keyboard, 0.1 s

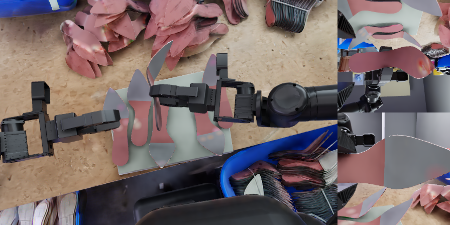R -38 544 215, -97 18 15, 18 98 2, 50. L -125 526 144, 95 20 26, 22 -97 -4, 71. Camera 760, 0 96 29, 100 0 0

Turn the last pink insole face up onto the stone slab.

R> d4 f5 l4 x22 L> a4 w1 i1 q1 j4
